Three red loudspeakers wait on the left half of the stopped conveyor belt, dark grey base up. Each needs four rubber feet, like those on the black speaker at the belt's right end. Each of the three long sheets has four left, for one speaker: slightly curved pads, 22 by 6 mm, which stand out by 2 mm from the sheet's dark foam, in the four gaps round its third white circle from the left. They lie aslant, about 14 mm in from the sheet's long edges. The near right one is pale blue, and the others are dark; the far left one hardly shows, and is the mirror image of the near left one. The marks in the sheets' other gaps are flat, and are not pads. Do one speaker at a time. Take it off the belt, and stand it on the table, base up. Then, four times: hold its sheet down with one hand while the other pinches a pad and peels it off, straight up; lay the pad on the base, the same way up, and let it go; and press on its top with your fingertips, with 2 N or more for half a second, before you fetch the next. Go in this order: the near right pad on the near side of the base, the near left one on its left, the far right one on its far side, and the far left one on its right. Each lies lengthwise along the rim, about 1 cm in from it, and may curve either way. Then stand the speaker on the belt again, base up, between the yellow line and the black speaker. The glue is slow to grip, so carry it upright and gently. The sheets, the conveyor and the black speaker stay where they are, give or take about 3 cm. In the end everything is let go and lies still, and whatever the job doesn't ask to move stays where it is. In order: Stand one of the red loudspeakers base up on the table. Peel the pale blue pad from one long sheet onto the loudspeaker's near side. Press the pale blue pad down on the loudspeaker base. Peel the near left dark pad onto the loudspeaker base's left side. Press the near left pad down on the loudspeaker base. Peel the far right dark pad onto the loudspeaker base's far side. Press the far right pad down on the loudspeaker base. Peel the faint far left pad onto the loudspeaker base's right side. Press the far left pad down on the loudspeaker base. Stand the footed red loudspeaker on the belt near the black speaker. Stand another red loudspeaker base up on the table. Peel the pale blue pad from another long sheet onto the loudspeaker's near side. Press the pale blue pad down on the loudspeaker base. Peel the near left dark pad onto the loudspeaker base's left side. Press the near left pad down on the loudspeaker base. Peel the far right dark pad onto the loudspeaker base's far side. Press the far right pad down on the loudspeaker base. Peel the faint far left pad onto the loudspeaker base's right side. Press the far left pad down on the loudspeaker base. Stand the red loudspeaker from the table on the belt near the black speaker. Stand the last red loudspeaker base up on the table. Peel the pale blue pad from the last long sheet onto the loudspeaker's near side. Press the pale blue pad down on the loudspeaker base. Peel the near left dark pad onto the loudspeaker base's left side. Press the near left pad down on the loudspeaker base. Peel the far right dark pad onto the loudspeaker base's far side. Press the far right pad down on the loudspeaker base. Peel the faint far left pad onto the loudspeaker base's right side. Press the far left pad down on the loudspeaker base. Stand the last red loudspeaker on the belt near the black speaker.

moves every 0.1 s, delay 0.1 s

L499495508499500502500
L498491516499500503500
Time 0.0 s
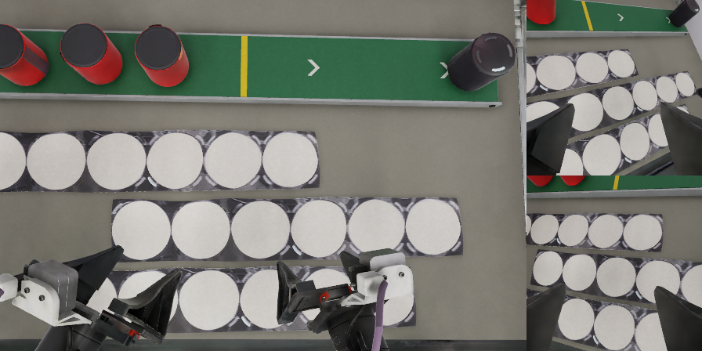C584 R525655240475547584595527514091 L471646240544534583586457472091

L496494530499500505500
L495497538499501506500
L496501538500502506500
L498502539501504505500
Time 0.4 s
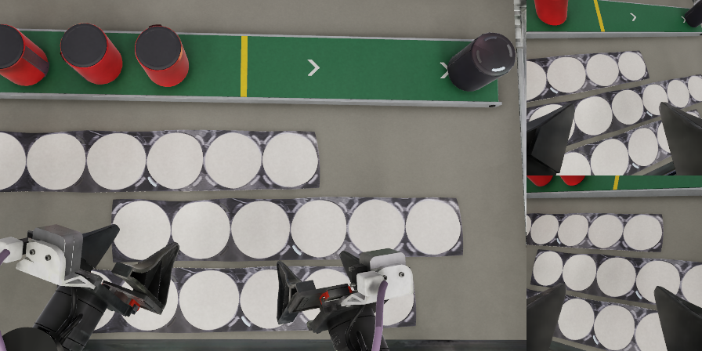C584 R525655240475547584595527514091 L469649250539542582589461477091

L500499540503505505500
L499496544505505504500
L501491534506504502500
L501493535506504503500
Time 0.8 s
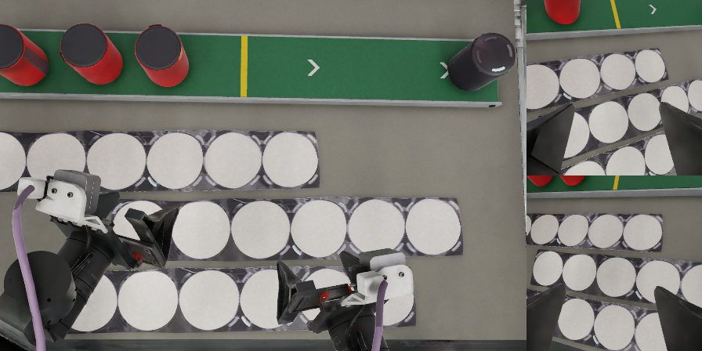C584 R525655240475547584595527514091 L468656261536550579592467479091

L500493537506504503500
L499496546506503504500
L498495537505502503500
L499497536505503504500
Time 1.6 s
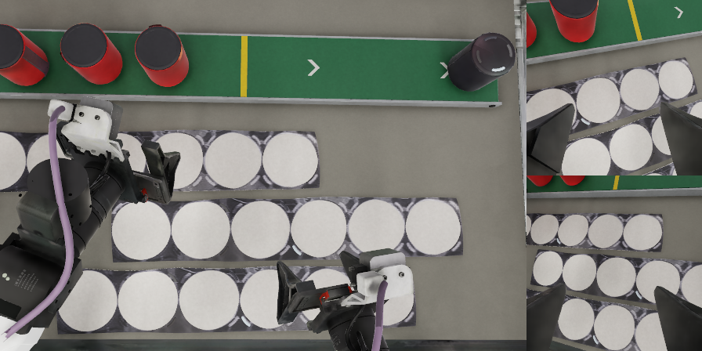C584 R525655240475547584595527514091 L466667281533557575594476477091

L497498539505502504500
L496500547505502505500
L496499539505502504500
L496502537504502505500
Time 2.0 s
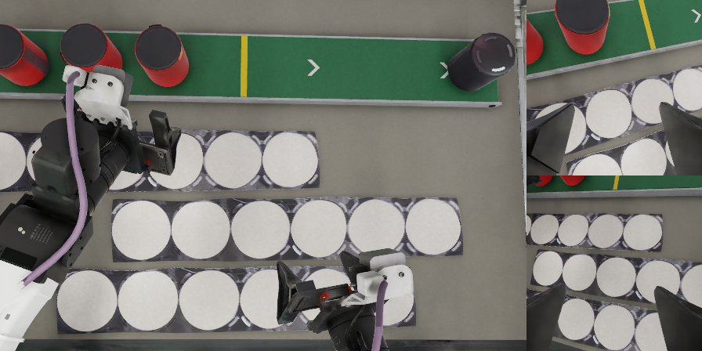C584 R525655240475547584595527514091 L466672291530560574595480477091

L496502538504502505500
L495502546504502505500
L494503537503502504500
L493505531502502505500
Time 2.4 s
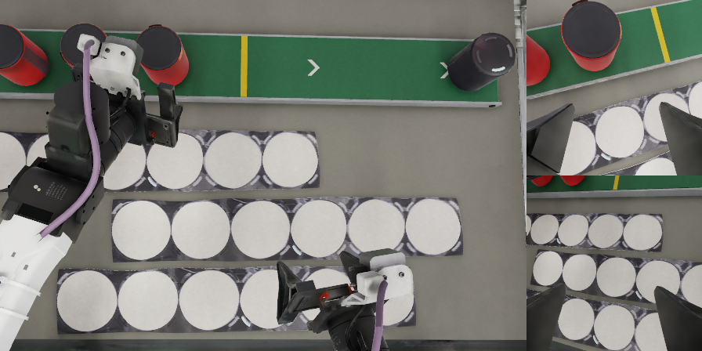C584 R525655240475547584595527514091 L465677302528562574596485476091

L494502527502502506500
L496499528502502506500
L494502525501501506500
L492502517500501505500
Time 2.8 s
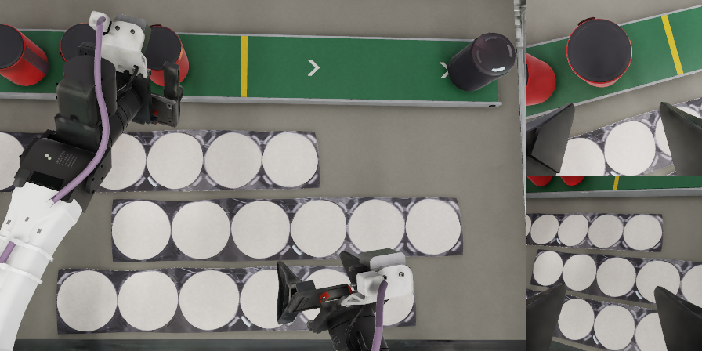C584 R525655240475547584595527514091 L465680309527563573596489474091

L491501514500500505500
L491499513500500505500
L492497514501500505500
L492499513501500505500
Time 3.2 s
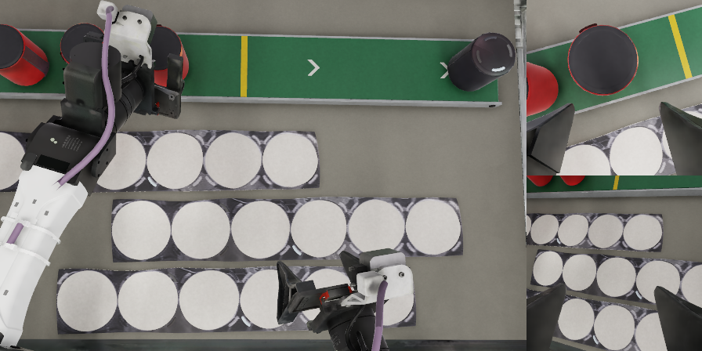C584 R525655240475547584595527514091 L465683313526565572596492473091

L491500512500499505500
L490499513500499505500
L490498512500499505500
L490497509501498504500
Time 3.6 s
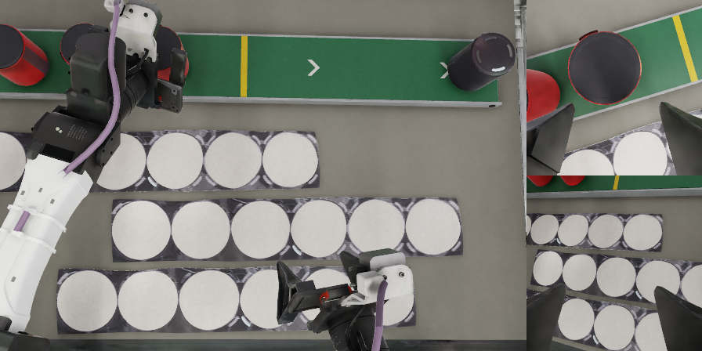C584 R525655240475547584595527514091 L465685315525566570596494472091

L490496506501498504500
L491495505502498503500
L492494505502499502500
L492494506
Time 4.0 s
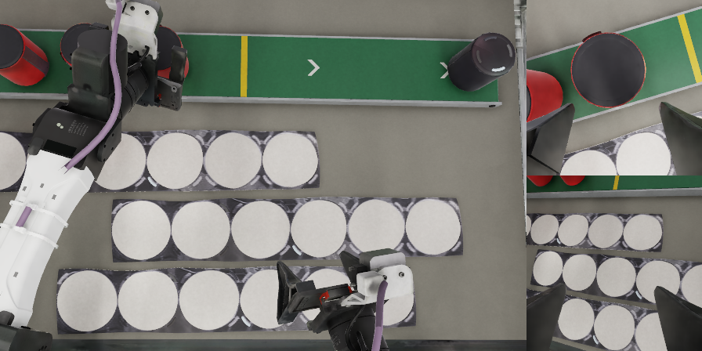C584 R525655240475547584595527514091 L464685316523567570596496472091

L493494506
L493494505
L495495504
L498498502
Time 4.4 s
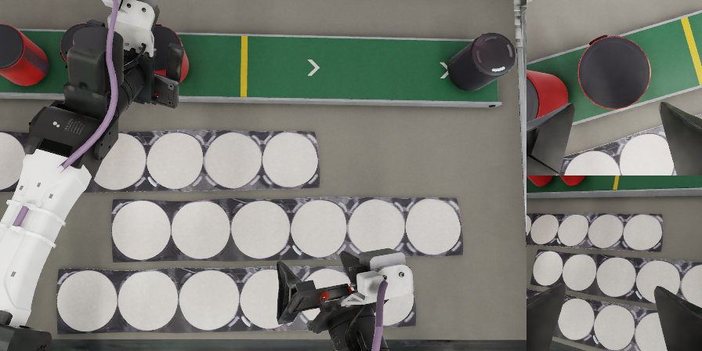C584 R525655240475547584595527514091 L463684317522567571596497473091

hold
hold
hold
hold
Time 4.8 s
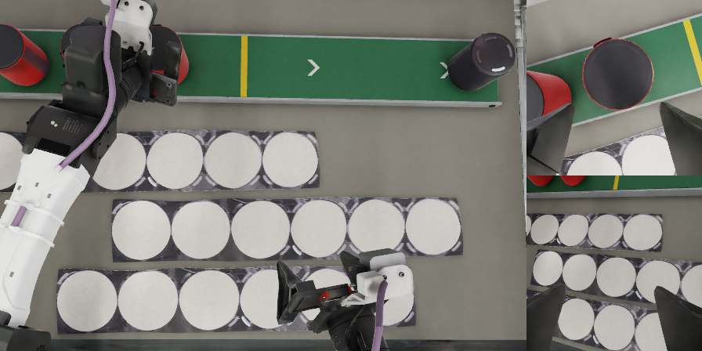C584 R525655240475547584595527514091 L462683317522566572596498473091

hold
L502505504
L503509509
L505515516
L506518519
L506516518
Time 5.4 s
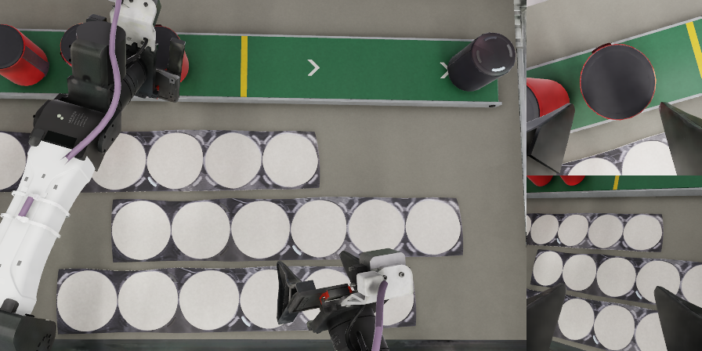C584 R525655240475547584595527514091 L463687320522567571596497473091

L504509513
L504504511
L504500511
L504501512
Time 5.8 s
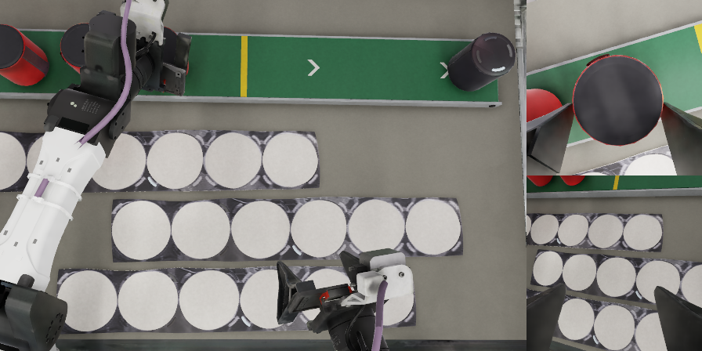C584 R525655240475547584595527514091 L464692324522568570596497473091

L503504510
L503505509
L503504509
L503502509
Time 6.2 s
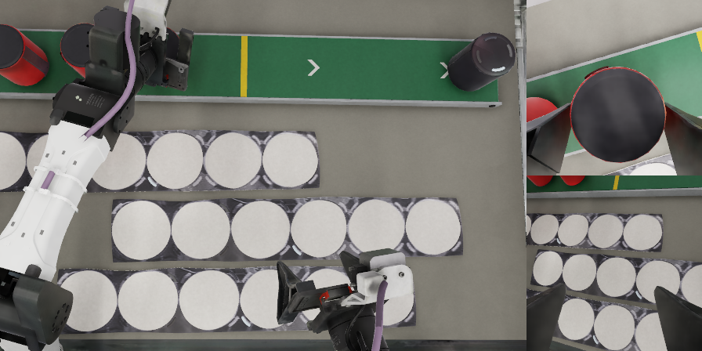C584 R525655240475547584595527514091 L465694327522568570596497473091

L502501508
L502500505
L501499504
L501498502
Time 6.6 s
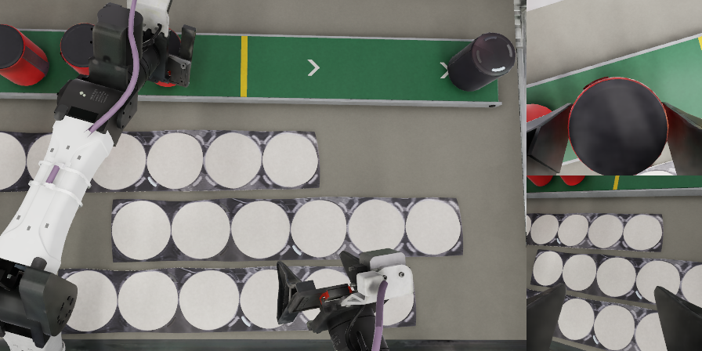C584 R525655240475547584595527514091 L466695329522567571596497473091

L501497502
L501497502
L501497502
L501497502
L501498502
L501498502
L501498501
L501498501
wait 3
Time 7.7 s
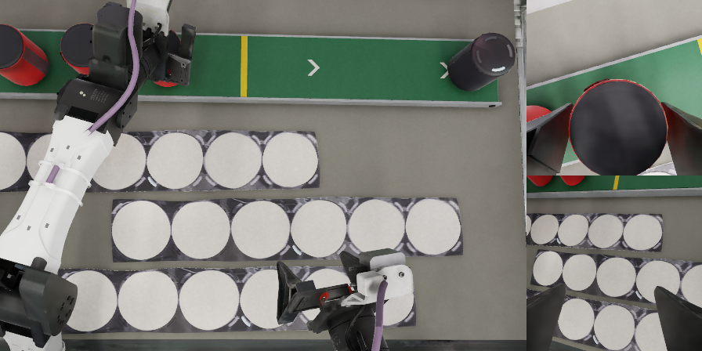C584 R525655240475547584595527514091 L466695329522567571596497473091

hold
hold
R497499507498498499460 L500500499499500500469
R494498514495496497460 L500500499499500500469
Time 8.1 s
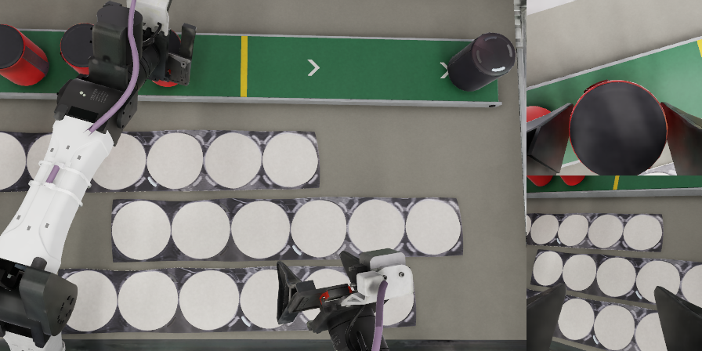C584 R525655240474548584595527514085 L466695329522566572596497473087

R489507523492494495460 L500500499499500500478
R487514529491491494460 L500500500500499501480
R487520525492490495460 L500500499500499501480
R485524524492488495468 L500495499500499501480
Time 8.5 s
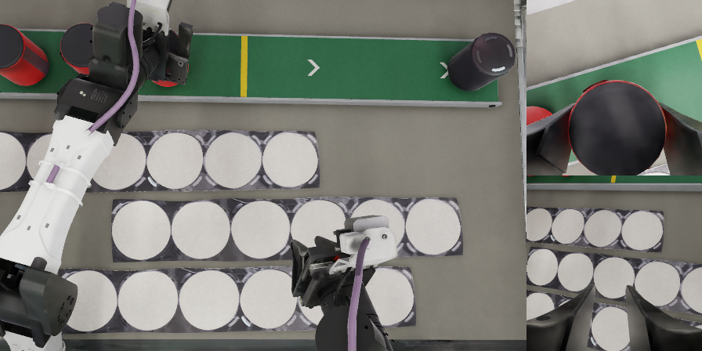C584 R523660247475557579596523514023 L466695329522566571596497473080

R482521526493487496488 L500490499
R479519530494487496500 L499485500
R483510525497490498500 L499485500
R483511524497489498500 L500476500
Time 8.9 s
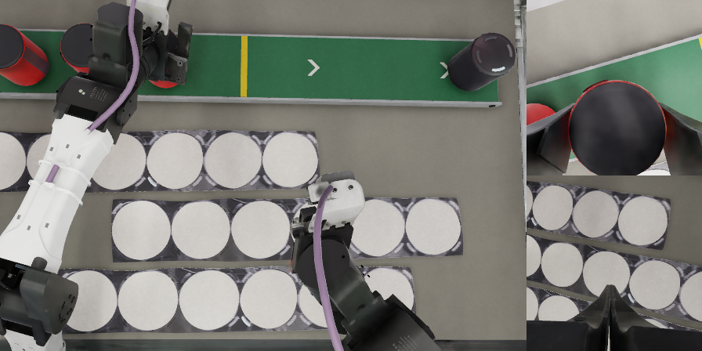C584 R520671254474569568597518519000 L465694329521568570596498474080

R484512525497489498500 L501468500
R483517531496489497500 L501459500503500499490
R487514525497491497500 L502463501504500498490
R487517523496490497500 L496469489503499498490
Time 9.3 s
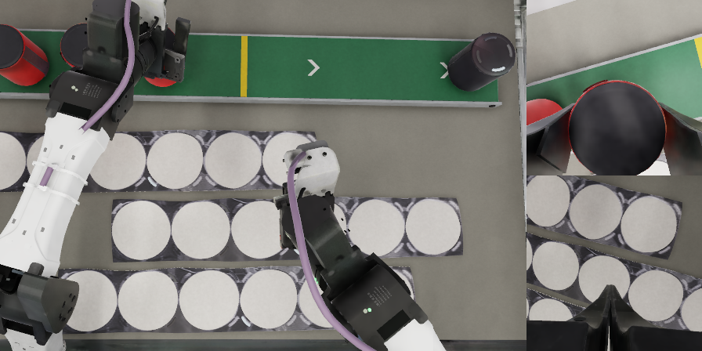C584 R517679261472575560596515525000 L465688328520569570597498474080

R486517524496490496500 L490477476502498499490
R485521530495489495500 L484475465501497499490
R490519522496491495500 L487460475506497498490
R493524518494490494500 L486445481512496496490
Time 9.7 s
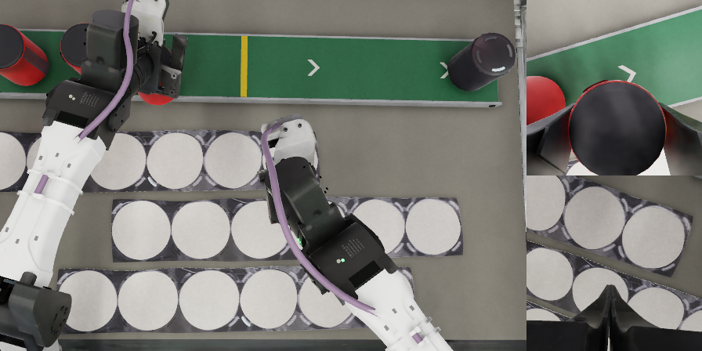C584 R513687269472580553594512531000 L462693320518575563597499474081

R493523517494490494500 L484446481513495496490
R490526525494489493500 L479457471511495496490
R493522518495491494500 L483465480510495496490
R496527515493491493500 L483468480510495496490
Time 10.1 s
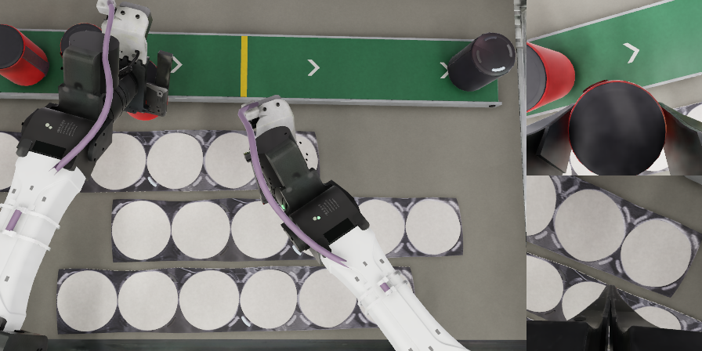C584 R510696275473585546592509537000 L458686311516574566597499477081

R496527514493490492500 L484469480510495496490
R493530521492489492500 L481472471510495497490
R496525514494492493500 L485471479510495497490
R500527507492491492500 L484470479511495496490
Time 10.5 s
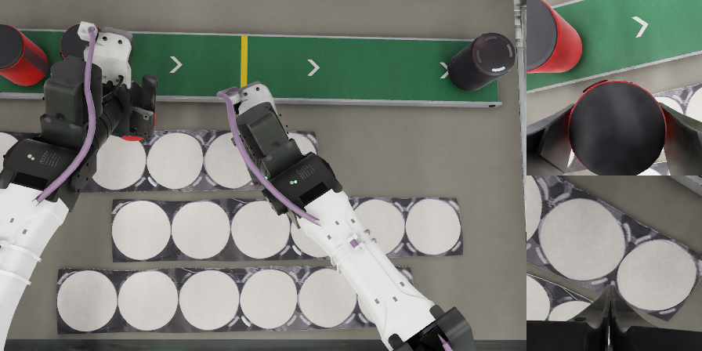C584 R507705281476589538590505544000 L453686301514574566598499479081

R502525503492491491500 L483472479511495496490
R499524508493490492500 L479478471509495496490
R501527504494492494500 L477480466508494497490
R505528497495495495500 L478479467509494497490
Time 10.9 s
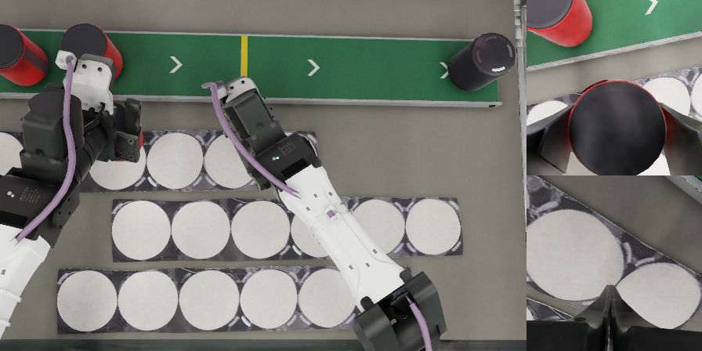C584 R505714284480593531587502550000 L447684292512573567598499483081

R505523495497497497500 L480481468509494497490
R504514497498498499500 L479485467509495497490
R504514497498498499500 L478488467508494497490
R504514497498498499500 L479491467508495497490
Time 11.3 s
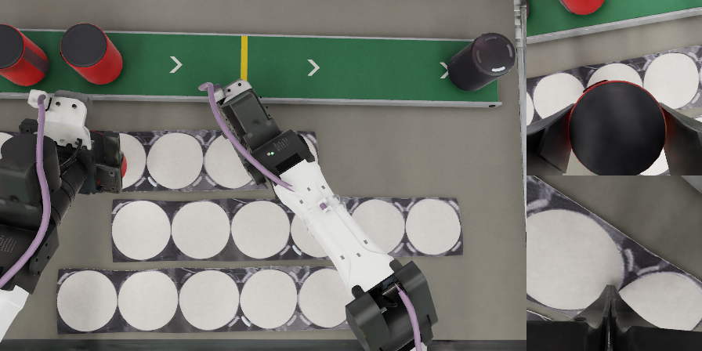C584 R506718284481594529586501551000 L440683279510572569599500487081

R504514497498498499500 L480493467508495498490
R504514497498498499500 L480495467507495498490
R504514497498498499500 L481497468507495498490
R504514497498498499500 L480499468507495498490
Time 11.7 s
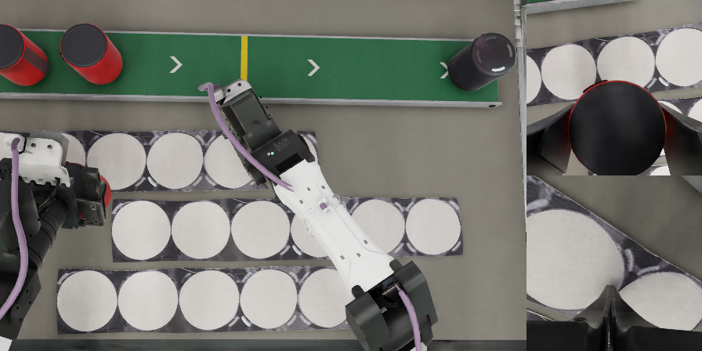C584 R506718284481594529586501551000 L434684267506571571600499492081

R504514497498498499500 L480504466506496498490
R504514497498498499500 L481506466505497498490
R504514497 L484509471504497498490
R504514497 L489511476504499499490
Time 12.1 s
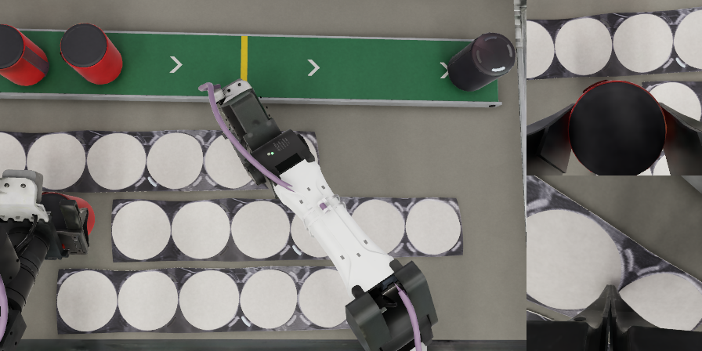C584 R506718284481594529586501551000 L426685256501568573600499499081

R504514497 L494513480502500499490
R504514497 L496513483
R504514497 L498507490503501499490
R504514497 L499508494503501499490
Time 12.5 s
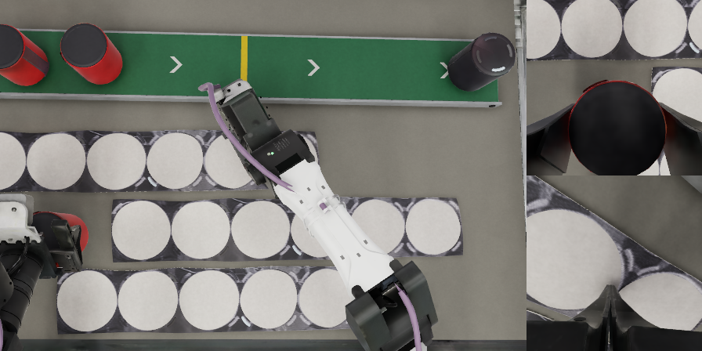C584 R506718284481594529586501552000 L423689250499568573600499502081

R504514497 L501509497503502499490
R504514497 L502510499503502499490
R504514497 L502508502504502499490
R504514497 L502505504506502499490
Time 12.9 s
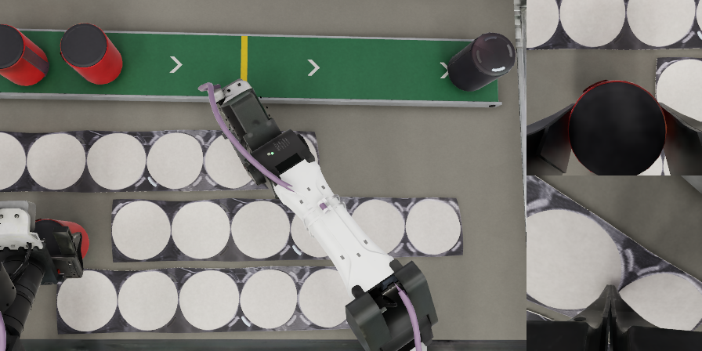C584 R506718284481594529586501552000 L422693247499570571600499503081

R504514497 L502504505507501499490
R504514497 L502503505506501499490
R504514497 L502499506506501499490
R504514497 L502496507507501499490
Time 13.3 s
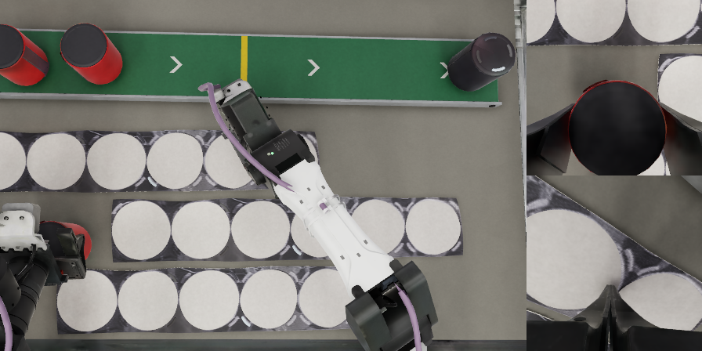C584 R506718284481594529586501552000 L422696246499570571600499503081

R504514497 L502496507506501499490
R504514497 L502496506506501499490
R504514497 L502497505505501499490
R504514497 L502497504505501499490
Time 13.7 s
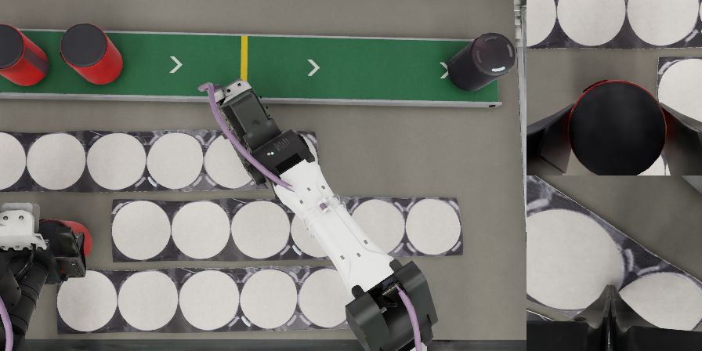C584 R506718284481594529586501552000 L422696247499569572600499503081

R504514497 L502496503504501499490
R504514497 L501497502
R504514497 L501498502
R504514497
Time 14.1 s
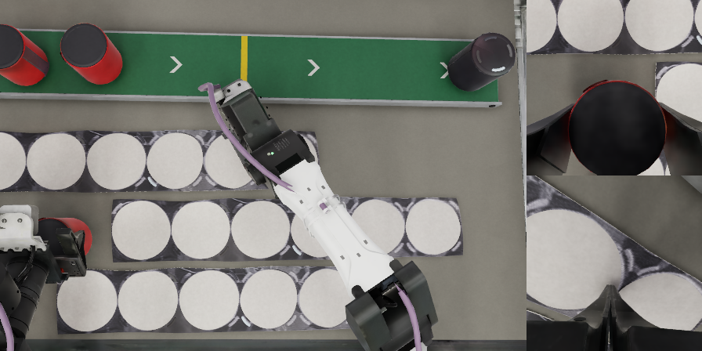C584 R506718284481594529586501552000 L422695248500566575600498502081

R504514497
R504514497 L500502499
R504514497 L500502499
R504514497 L500502499
R504514497 L499502499
R504514497 L499502499
R504514497 L500502499
R504514497 L500502499
R504514497 L500502499
R504514497
R504514497
R504514497
R504514497
R504514497 L500505501501501500490
R504514497 L500509503502500500490
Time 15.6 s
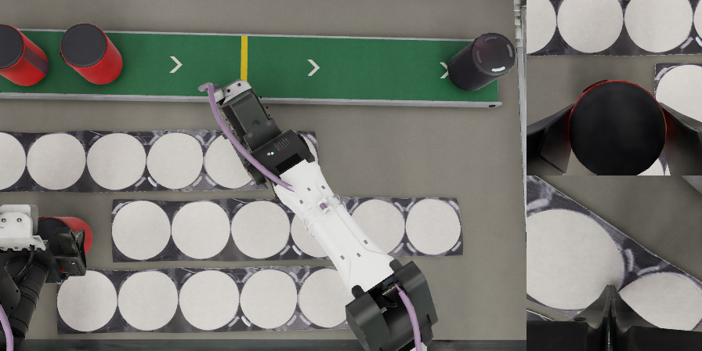C584 R506718284481594529586501552000 L422695248500566575600498502081

R504514497 L500513503
R504514497 L500510504
R504514497 L500504506504500500490
R504514497 L500501507504500500490
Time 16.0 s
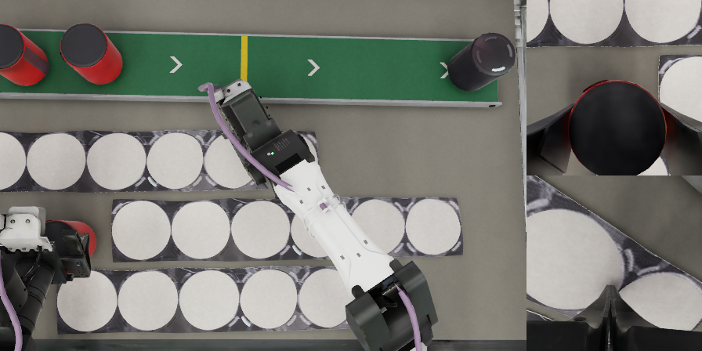C584 R506718284481594529586501552000 L422701247500568574600498502081

R504514497 L500501506503500500490
R504514497 L500501505
R504514497 L500502503
R504514497 L500503502
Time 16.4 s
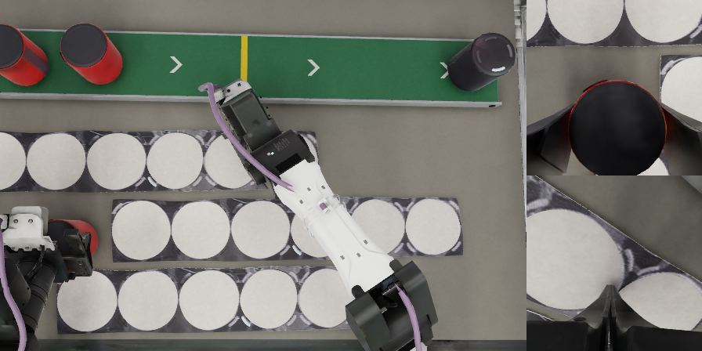C584 R506718284481594529586501552000 L422702247500567574600498502081

R504514497 L500501503502500500490
R504514497 L500501503
R504514497 L500501503
R504514497 L500501503
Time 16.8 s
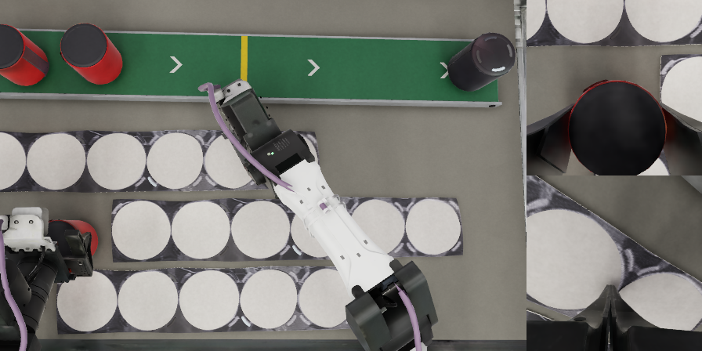C584 R506718284481594529586501552000 L422703247500567574600498502081

R504514497 L500501503
R504514497 L500501503
R504514497 L500501503
R504514497 L500501503
R504514497 L500501503
R504514497 L500500503501500500514
R504514497 L500500503501500500511
R504514497 L500500502501500500510
R504514497 L500503498
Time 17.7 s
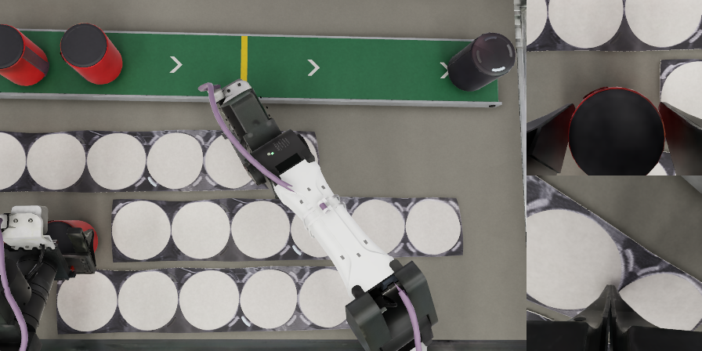C584 R506718284481594529586501552000 L422702249500565576600498502090

R504514497 L500505495
R504514497 L500506495
R504514497 L500505495
R504514497 L500497488
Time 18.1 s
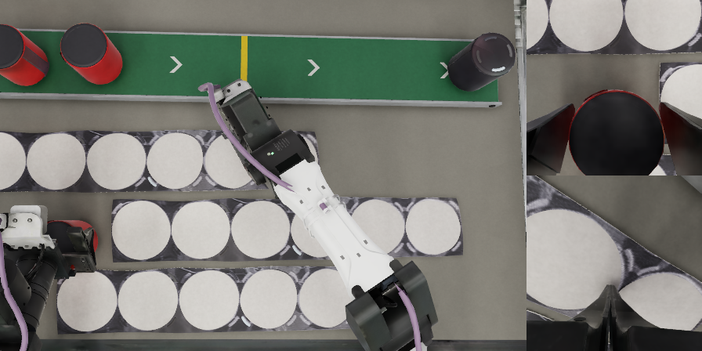C584 R506718284481594529586501552000 L422702249500565576600498502090

R504514497 L500490481
R504514497 L501477470
R504514497 L501467463
R504514497 L507459464494496500500
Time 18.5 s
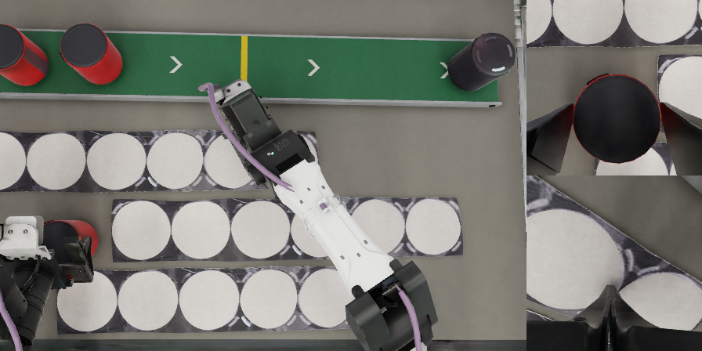C584 R506718284481594529586501552000 L422698244500564577600498502090

R504514497 L514454469490492500500
R504514497 L522467489487488499500
R504514497 L522485503484483499500
R504514497 L517499515483479500500
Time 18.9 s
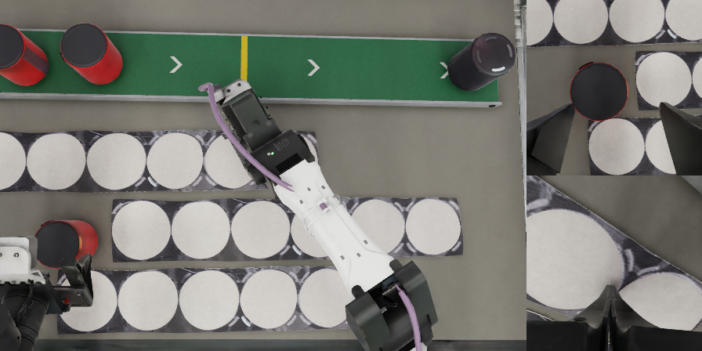C584 R506718284481594529586501552000 L430683240501565576600497501090

R504514497 L515502523486477500500
R504514497 L517496529491477499500
R504514497 L518493532494478498500
R504514497 L519496534495479498500
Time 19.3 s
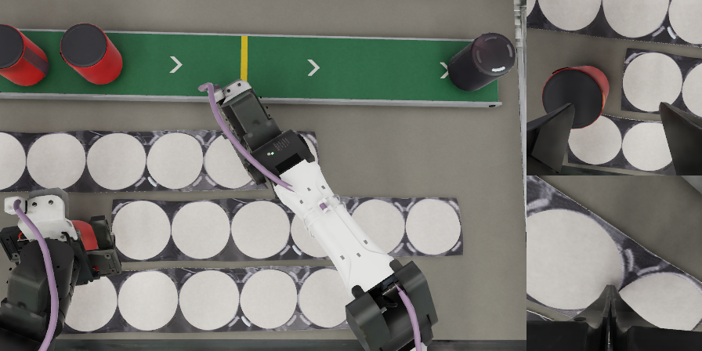C584 R506718284481594529586501552000 L437687247491579561599499516090

R504514497 L519501534495480498500
R504514497 L519505531494481498500
R504514497 L519509529494481498500
R504514497 L519512529494481498500
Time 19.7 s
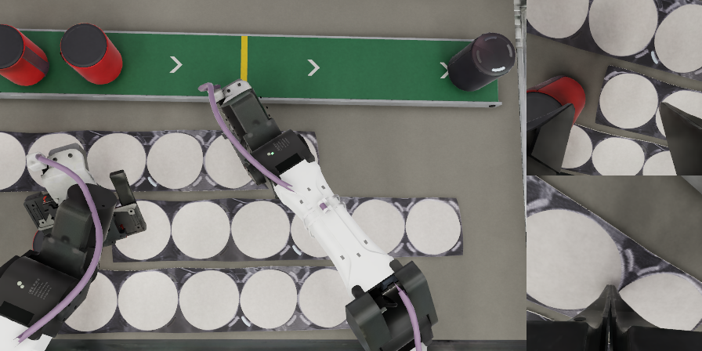C584 R506718284481594529586501552000 L444689259484584552595498531090

R504514497 L518515527493482498500
R504514497 L516521523493482498500
R504514497 L514525520493482498500
R504514497 L513527516493483497500
